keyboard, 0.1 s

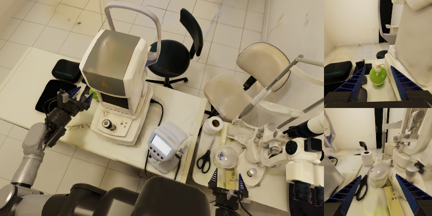R 302 901 41, 24 20 95, 97 0 -24, 103. L -388 856 434, 44 17 88, 89 0 -45, 76. Camera 1028, 0 93 37, 100 0 0

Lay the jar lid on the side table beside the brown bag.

R> d1 f3 w6
